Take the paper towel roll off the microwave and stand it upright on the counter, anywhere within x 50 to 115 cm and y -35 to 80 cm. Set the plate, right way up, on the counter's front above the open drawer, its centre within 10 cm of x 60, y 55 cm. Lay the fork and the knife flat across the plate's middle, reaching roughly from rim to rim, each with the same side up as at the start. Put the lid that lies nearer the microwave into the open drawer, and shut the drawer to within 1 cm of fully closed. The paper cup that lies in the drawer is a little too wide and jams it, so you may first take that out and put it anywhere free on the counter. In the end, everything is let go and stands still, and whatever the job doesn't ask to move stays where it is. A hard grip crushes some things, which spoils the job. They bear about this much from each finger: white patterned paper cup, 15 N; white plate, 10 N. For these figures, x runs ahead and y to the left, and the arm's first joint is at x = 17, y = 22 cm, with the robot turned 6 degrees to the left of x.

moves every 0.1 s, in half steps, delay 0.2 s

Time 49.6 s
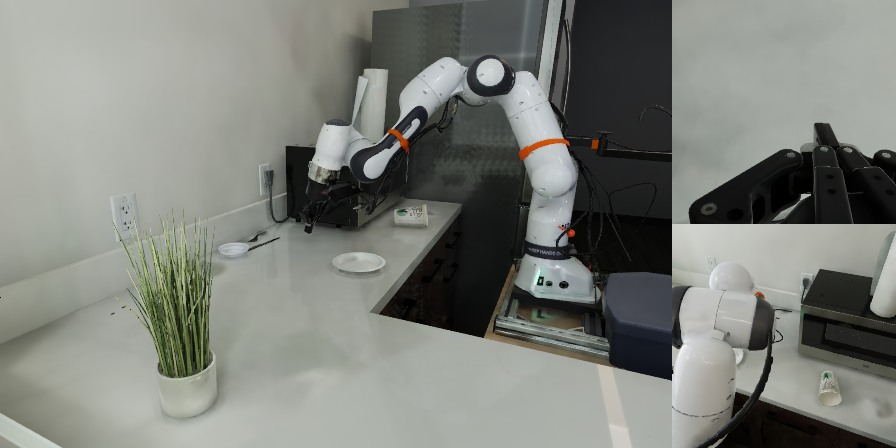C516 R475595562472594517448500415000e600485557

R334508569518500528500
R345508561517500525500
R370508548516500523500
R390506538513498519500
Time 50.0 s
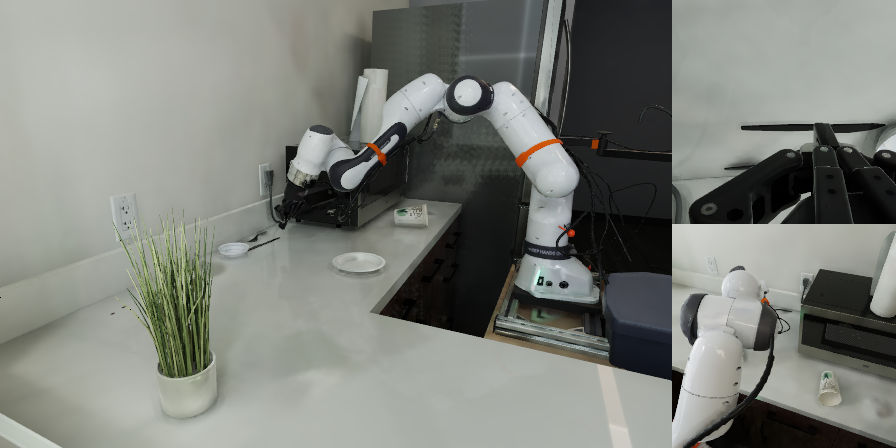C516 R453595573460589524447499415000e589498558

R425504521511498514500
R449500510509498509500
R468498503508496506500
R480496500509496504500
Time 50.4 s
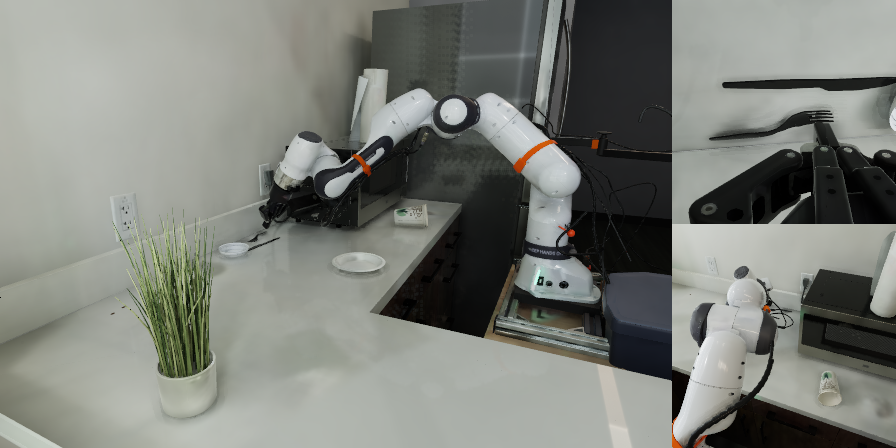C516 R440596579455585528446498416000e582509558

R487496500507496503500
R489498499508496502500
R492500498505498502500
R495502498
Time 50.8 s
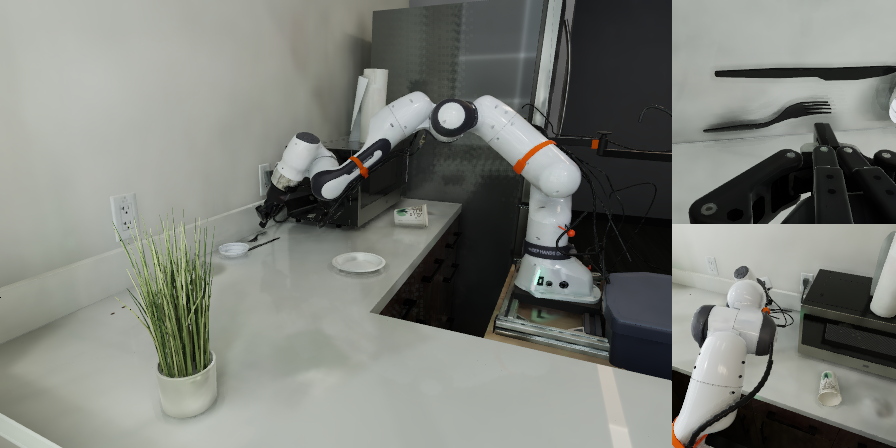C516 R438596580453584529446499416000e581511558

hold
hold
hold
hold
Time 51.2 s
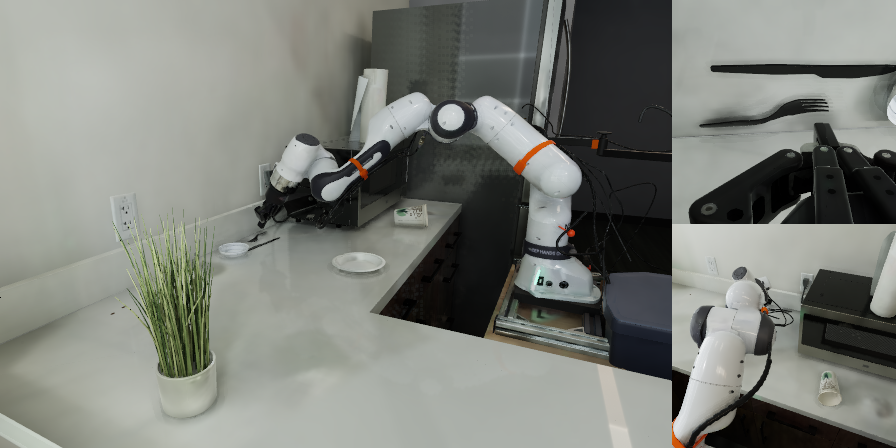C516 R437596579452583530447500415000e580511557

hold
hold
hold
R496522509500500500540
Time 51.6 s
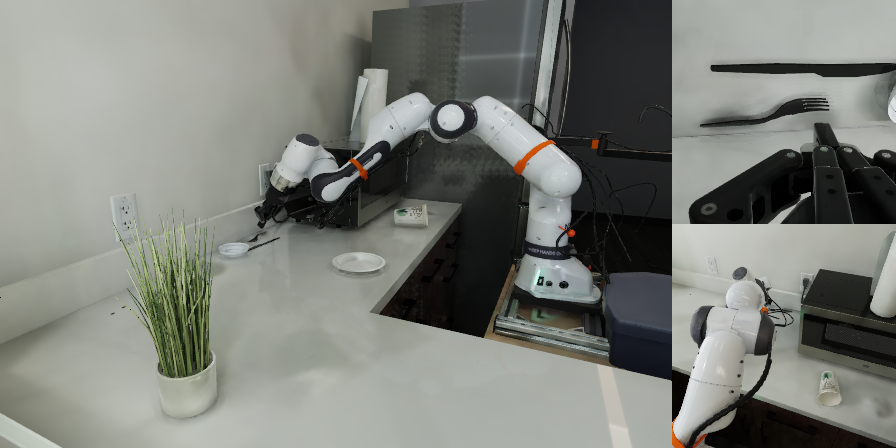C516 R437596579452582530447500415000e580512557

R491540516500500500540
R487548518500500500537
R484552517500500500528
R482546511500500500519
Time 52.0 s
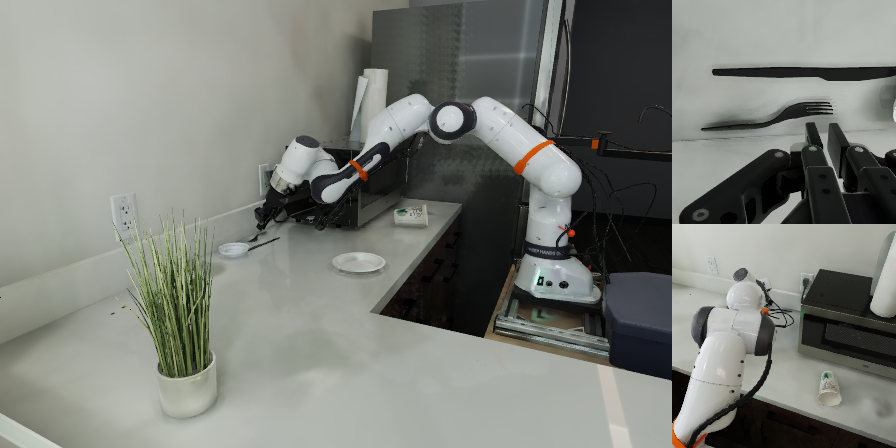C516 R437599581452583530446500416017e580513557

R481538509500498500510
R482528505
R485522504
R488520503
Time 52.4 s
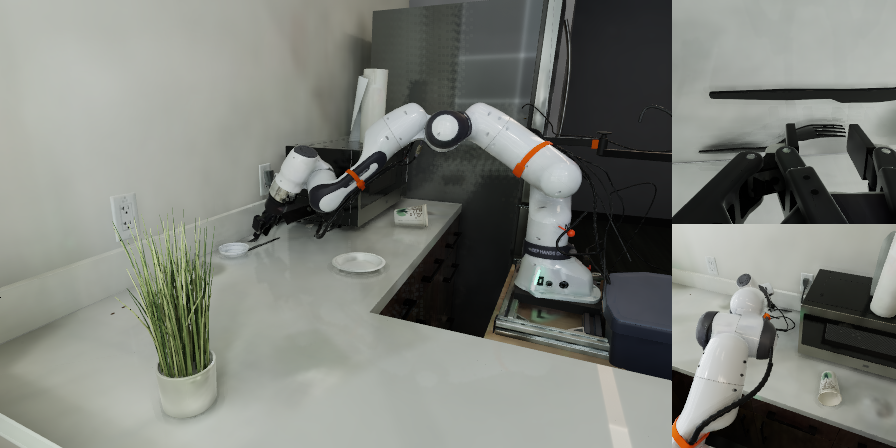C516 R435606582453583530446500416040e578519558

R490516502
R492514503
R495512502
R495512502
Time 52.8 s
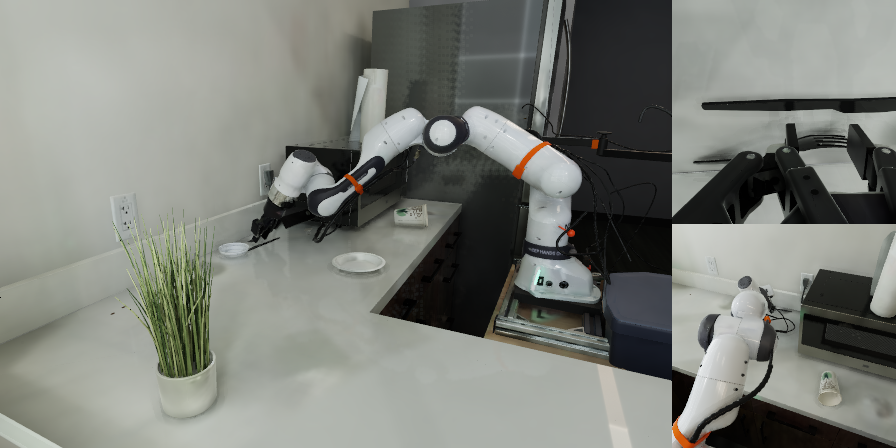C516 R434609583453583530445499416040e577522558

R496512500
R496508500
R497504501
R497504501
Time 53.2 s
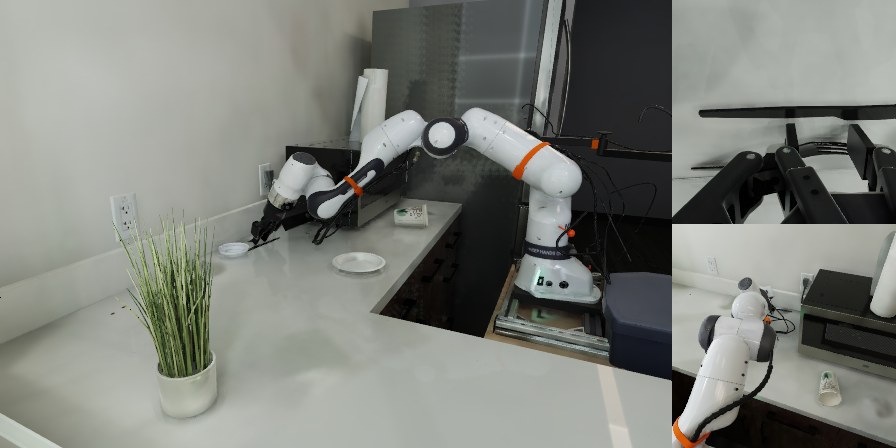C516 R434610583452583530446499416040e576523558

hold
hold
hold
hold
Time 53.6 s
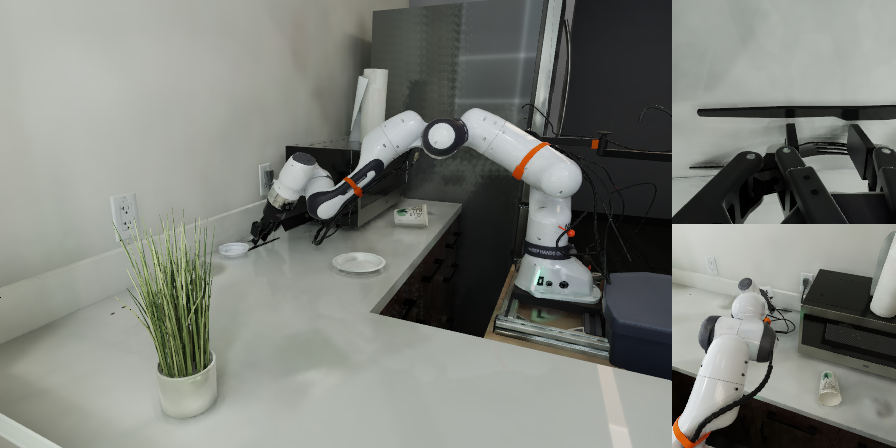C516 R434610583452583530446500416040e576524558

hold
hold
R503504499
R503504499
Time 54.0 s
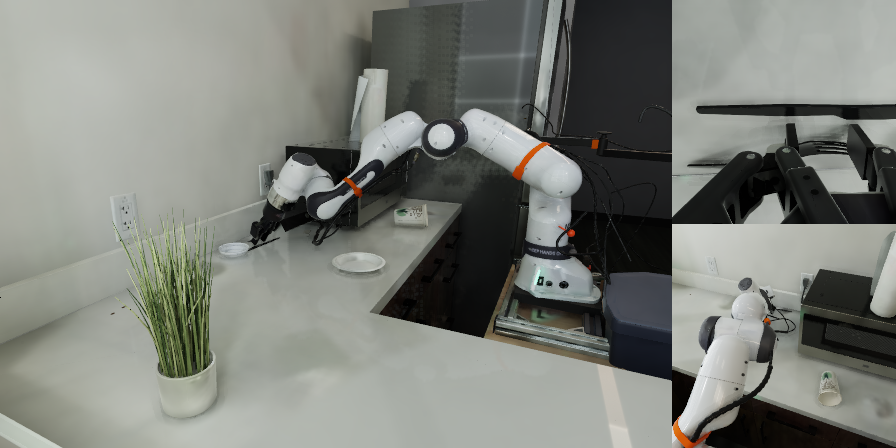C516 R433610583452582530447500415040e576524558

R503504499
R503502499
R503502499
R503502499
R503504499
R503502499
R503502499
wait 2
R524504491496500494500
R546504481492500488500
R567504473488502479500
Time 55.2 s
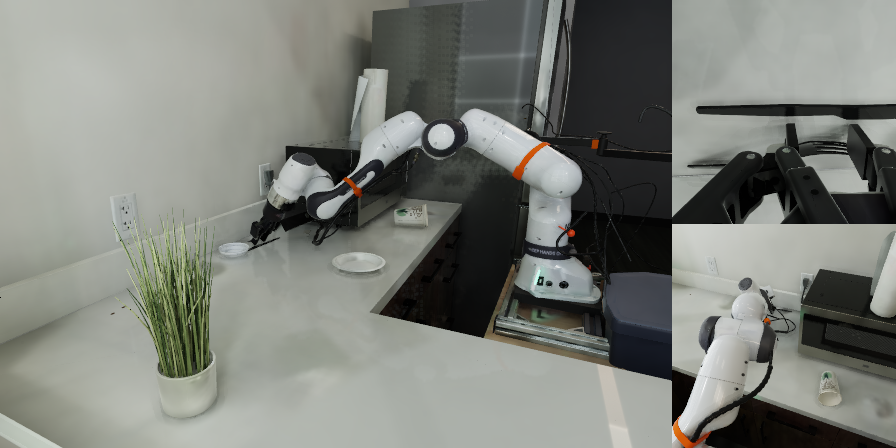C516 R433610583452583530447500415040e576524558

R588506466486502474500
R604506460483502470500
R500500500500500500500
R500500500
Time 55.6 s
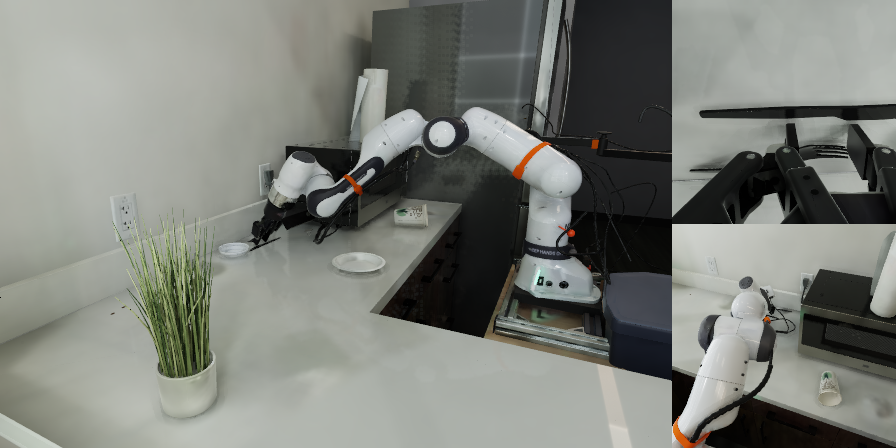C516 R435610582454584528447499415040e577522558

R495500502
R495500502
R495500502
R495500502
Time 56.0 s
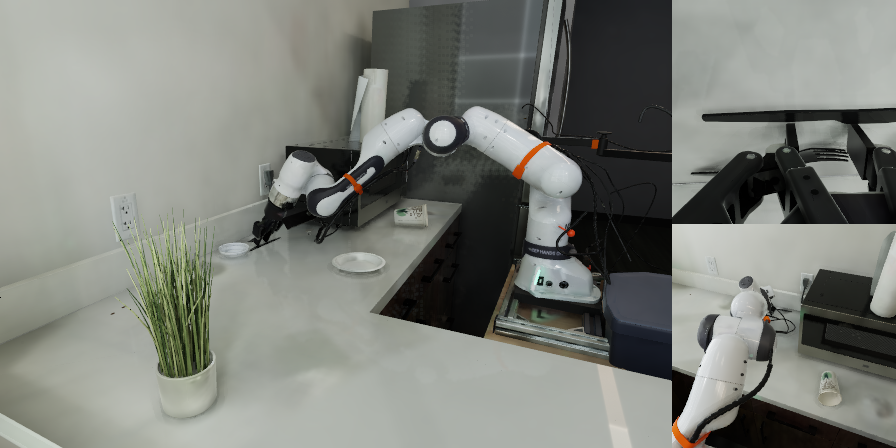C516 R436611582455585528447500415040e577522558

R503498499
R509494495
R519494491
R530494487
R542496484
R553496480
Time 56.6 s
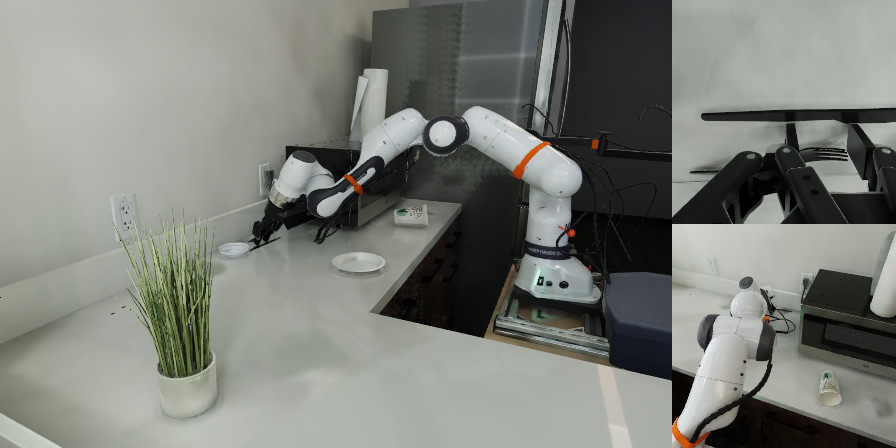C516 R435611582454584528448499415040e577521558

R561496477
R565496477
R568490476
R571492475
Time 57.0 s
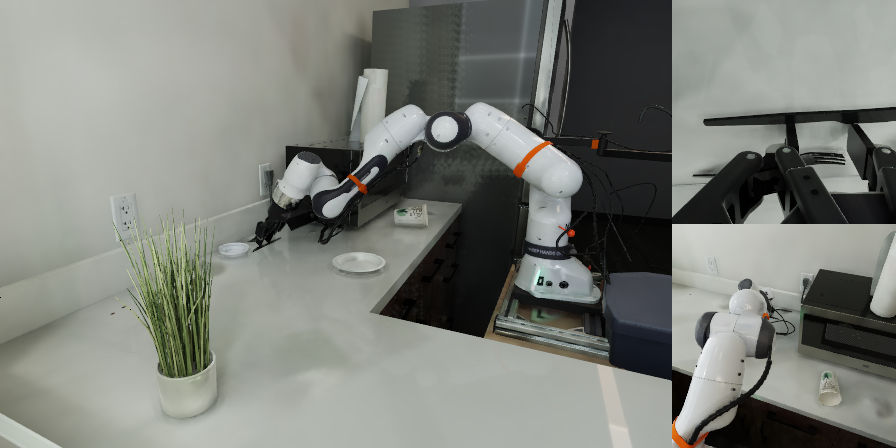C516 R438610581452584527448499414040e578517557

R571494475
R571496475
R568494476
R569496474
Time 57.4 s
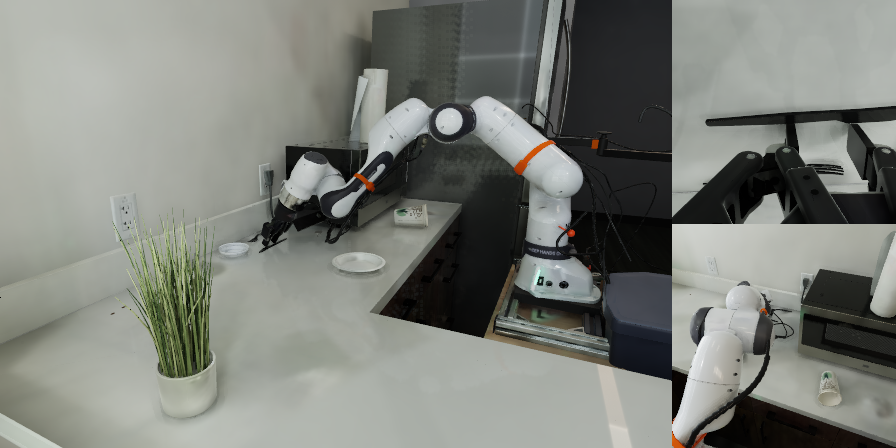C516 R444610579453584528448499415040e580511556

R569496474
R570496472
R570490472
R570490472
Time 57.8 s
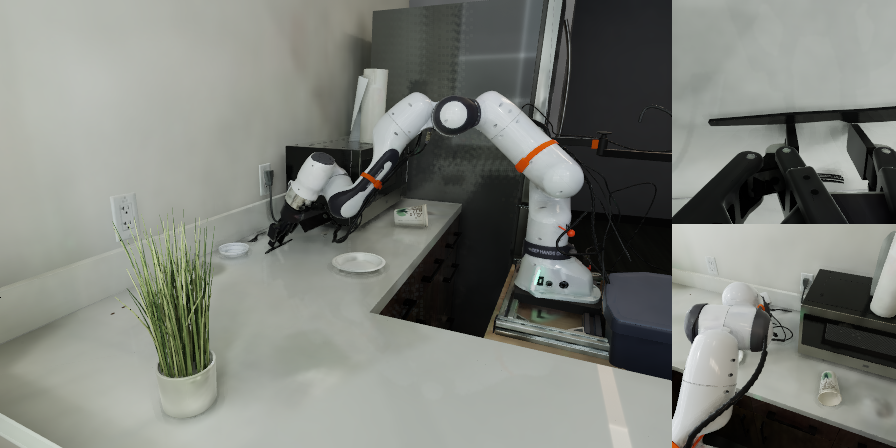C516 R449610577453584528448499415040e582506555

R559488476
R555490477
R551492479
R548492478
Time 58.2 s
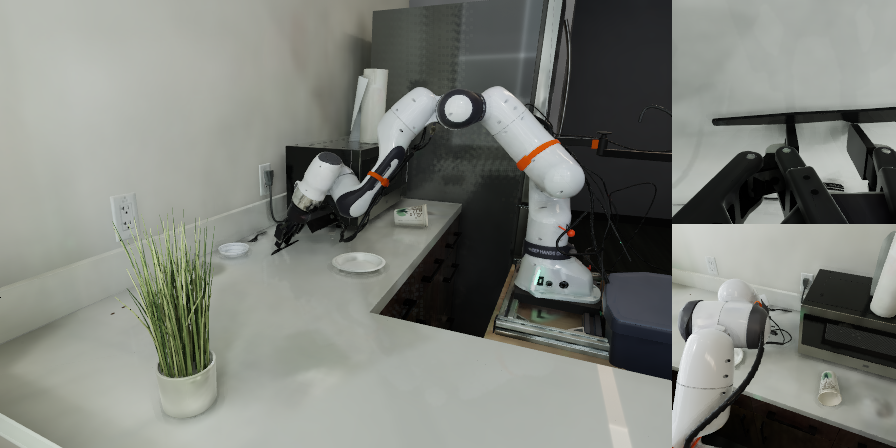C516 R455610575454584528447499415040e585502553

R541494482
R540496479
R540496479
R543496478
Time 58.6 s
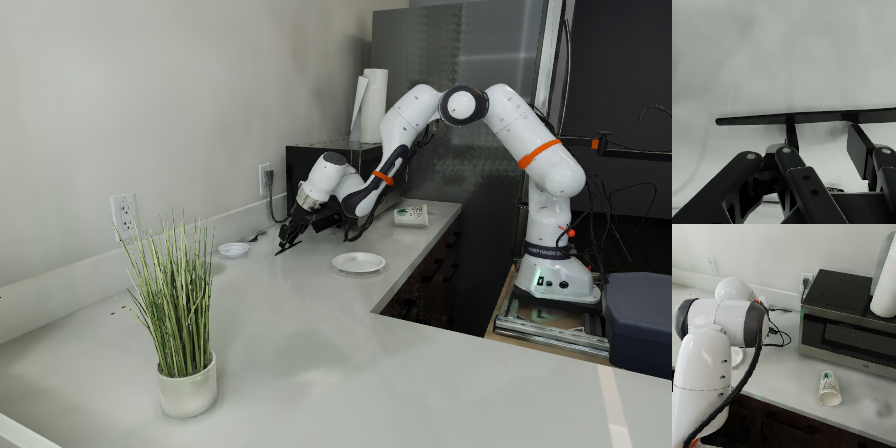C516 R458610574454584528447500415040e586500552

R543496478
R538496480
R532496482
R528496482
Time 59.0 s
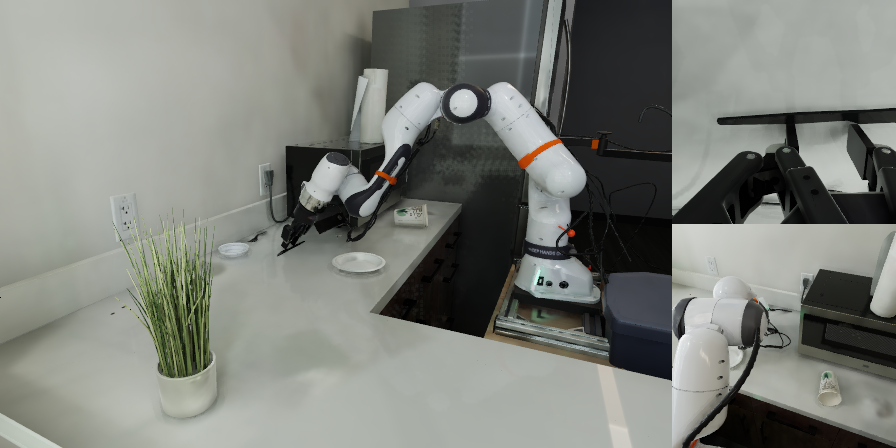C516 R460610573454584528447500415040e587498552

R525496483
R500500500
R500500500
R497500503
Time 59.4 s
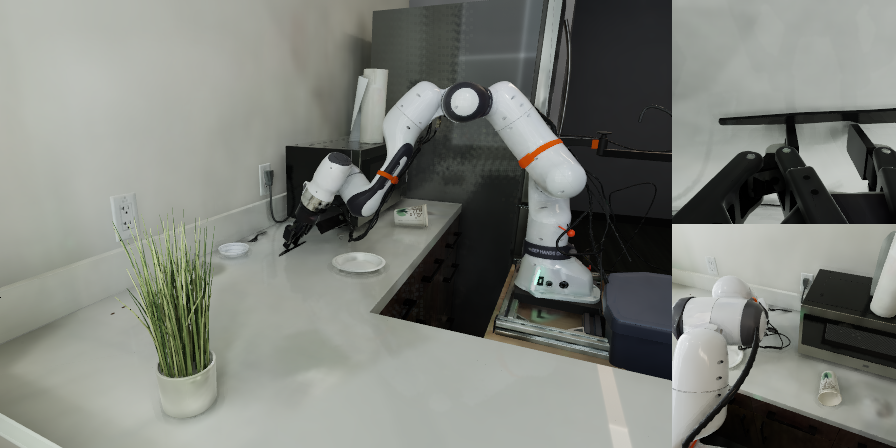C516 R462611572454584529447500415040e588497551

R497500503
R497500503
R497500503
R497500503
R497500503
R497500503
R497500503
R497500503
R497500503
R497500503
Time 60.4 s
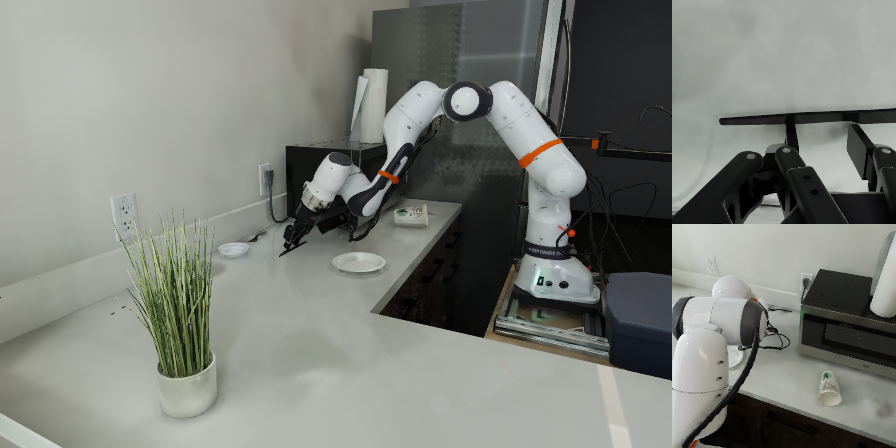C516 R462610572454584528447499415040e588497552

R496500500
R496500500
R496500500
R496500500
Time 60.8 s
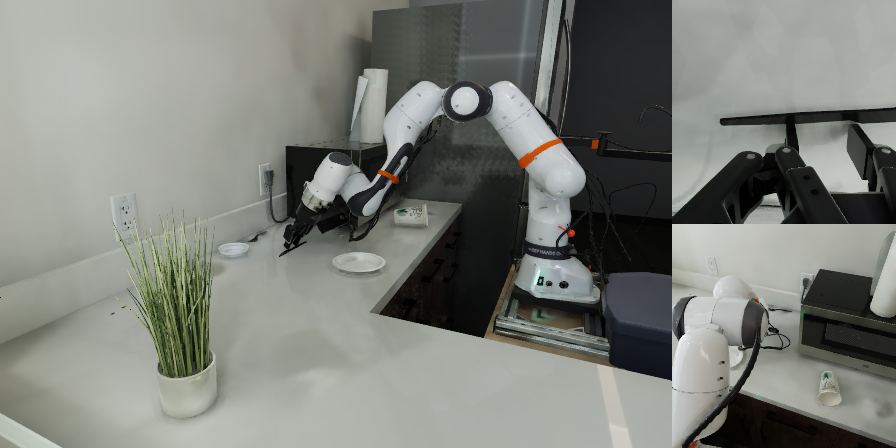C516 R462610573454584528447499415040e588497552

R501476498502500501488
R505450494502500501488
R510440493498508499491
R514434493495518498500
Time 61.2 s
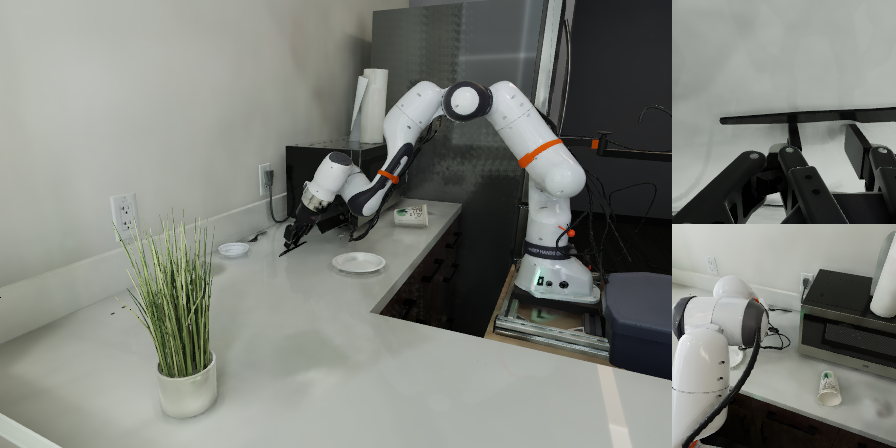C516 R462610572453584528447499415032e588497552

R518444495485536495500
R520458496477552492500
R519468493471564491500
R512474492468572492500
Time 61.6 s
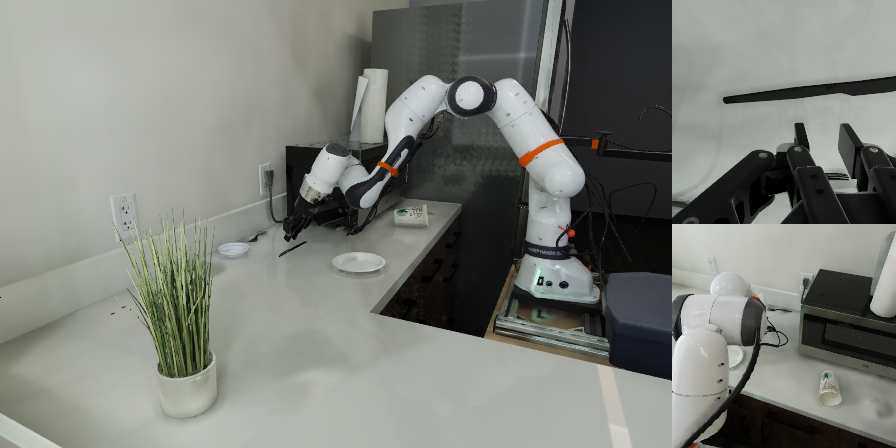C516 R462604572457585530439497421028e590494552

R508476493468576494500
R506476492468578494500
R501480489466578493500
R498484486466578493500
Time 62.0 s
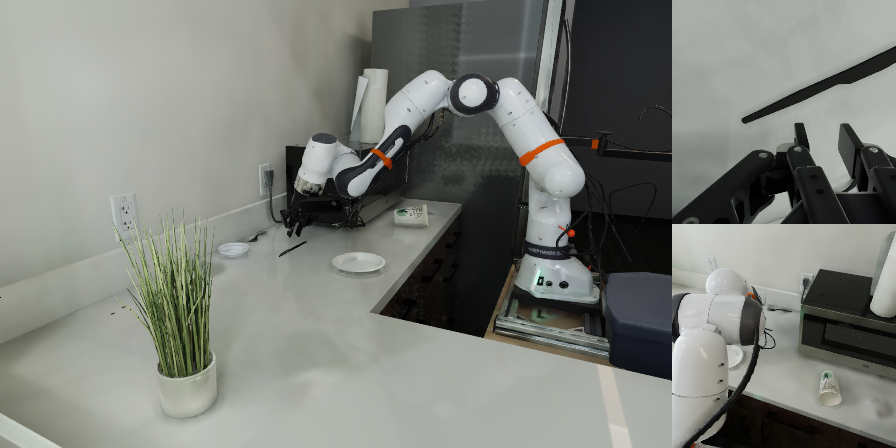C516 R465601573472591530415491448028e590493551

R493488486466578493500
R490490484466578493500
R488490483466576493500
R486490483466576493500
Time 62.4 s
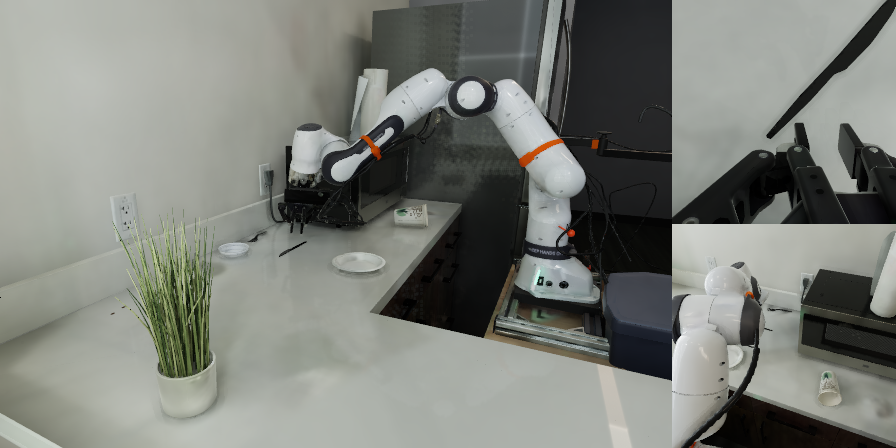C516 R467599574487596523401490487028e589495550

R485490484468570494500
R486490487469566495500
R486490487475554497500
R486490487478542499500
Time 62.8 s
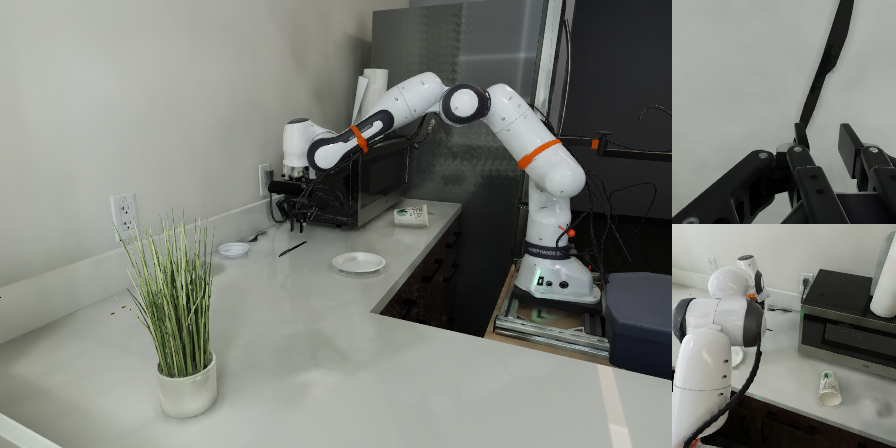C516 R468598573498599511403495525028e586500551

R486492487485526500500
R487492485488516501500
R488492483492508503500
R490492484493506501500
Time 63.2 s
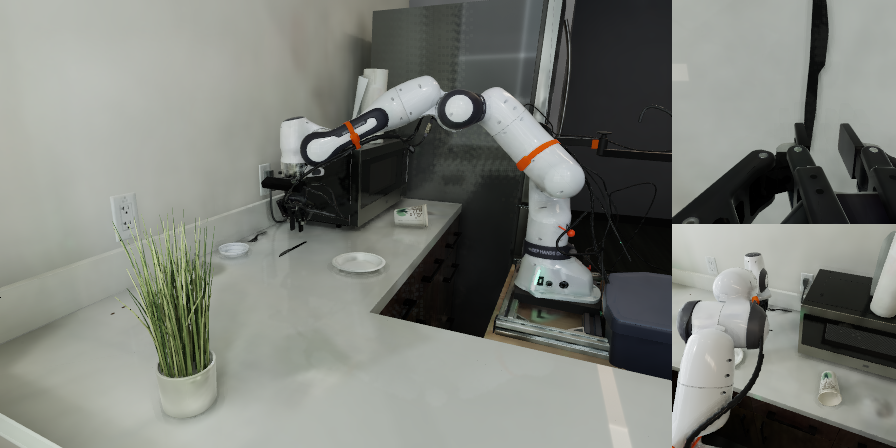C516 R468598573501600504410499544028e584503553

R490492482493504501500
R490492482493504501500
R492492488
R495496491
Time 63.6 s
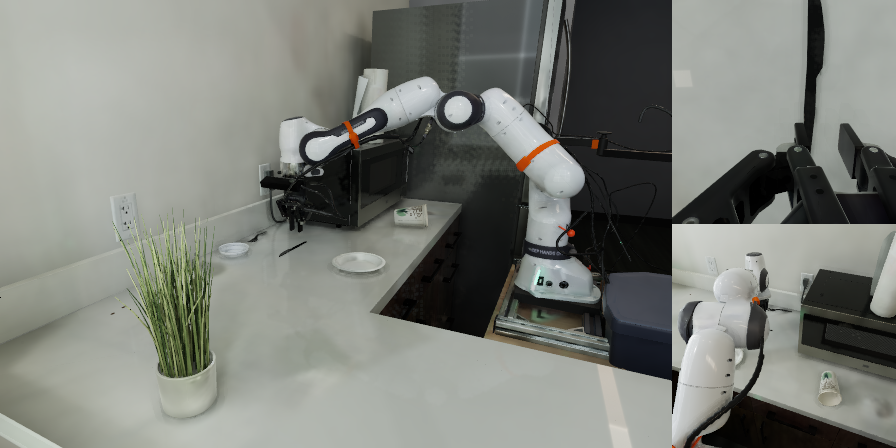C516 R467597572501600502411500546028e583504553

R498498495
hold
hold
hold
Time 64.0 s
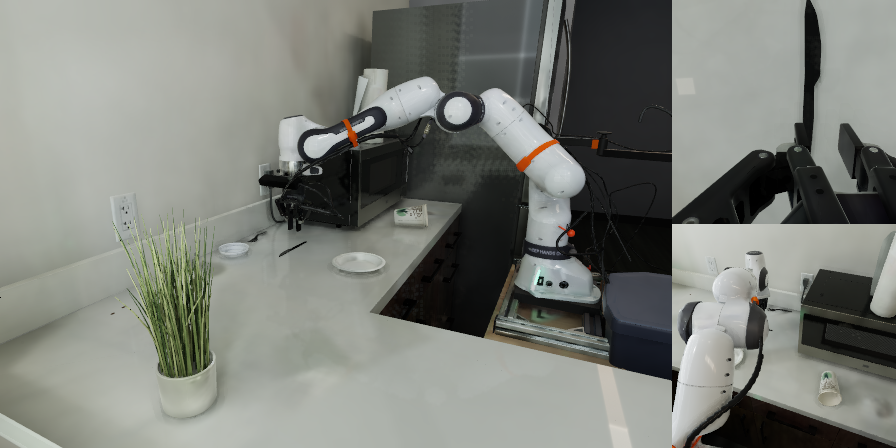C516 R466597571500600500412500548028e583504552

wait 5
R503524503
R504544506499496502500
R504558506
R501560507
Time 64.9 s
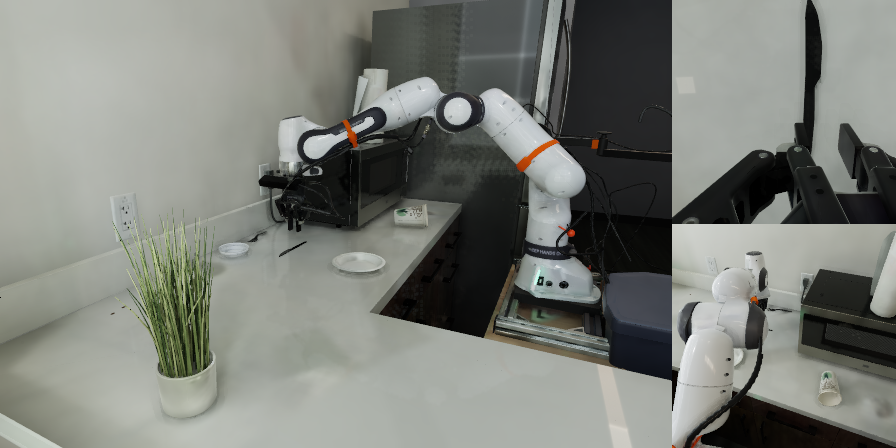C516 R466598571501600501412501547028e583505552

R499554506
R498544504
R498534504
R499522502
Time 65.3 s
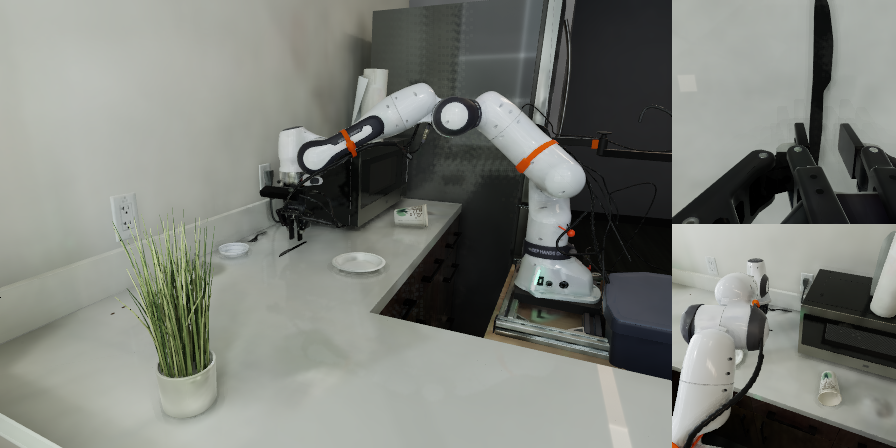C516 R467606572502600500412502547028e581508553

R499520502
R499518502
R499518502
R499520502
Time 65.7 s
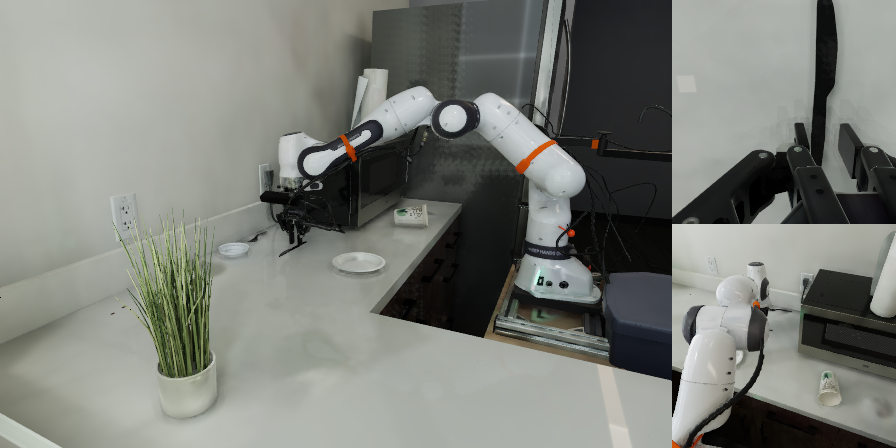C516 R467609572502600500412502547028e581509553

R499518502
R499518502
R499514502
R499512502
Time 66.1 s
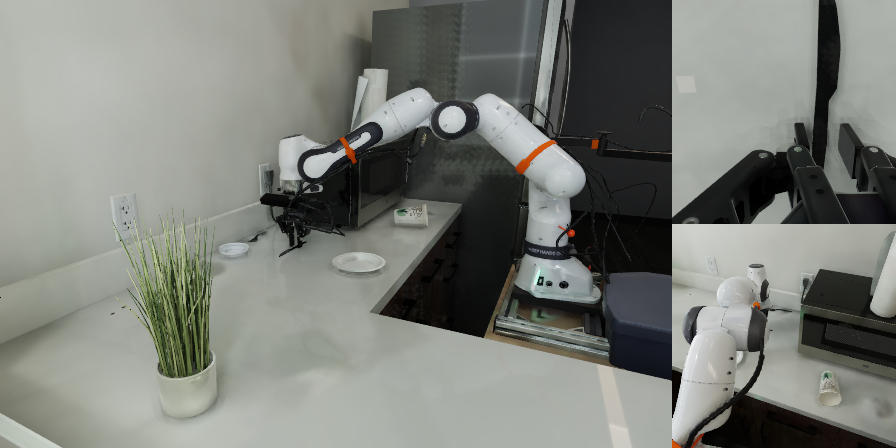C516 R467611572502600500412502547028e580510553

R499512502
R499512502
R501510503
R504510502
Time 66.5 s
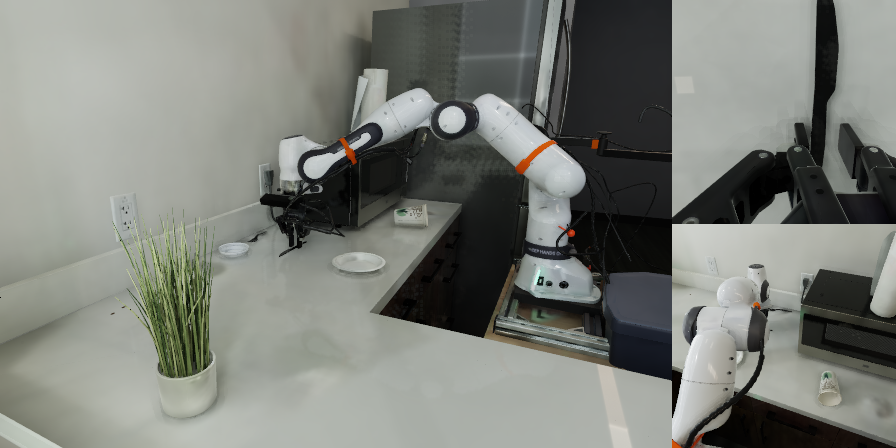C516 R466611572501600500411501546028e580510553

R506510501
R506510501
R506510501
R506510501
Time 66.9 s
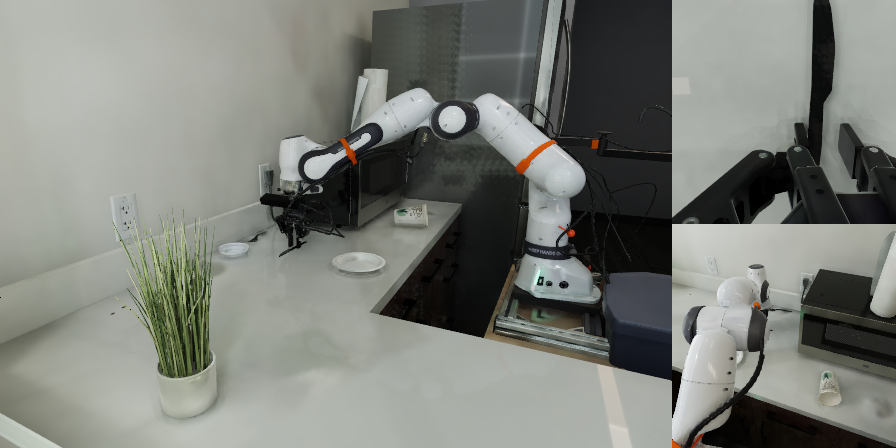C516 R466611572500600501411500546028e580510553

R506510501
R506510501500500500472
R506510501500500500472
R506510501500500500475
R508504502500500500485
